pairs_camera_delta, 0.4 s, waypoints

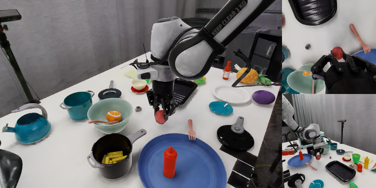R 79 83 673, 2 85 53, 70 36 -62, 40. Camera 487, -3 -84 -53

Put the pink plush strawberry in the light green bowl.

position x=-77 y=-57 z=-42 rotation rx=+1.3 ry=-7.2 rz=-0.1 grip=-40
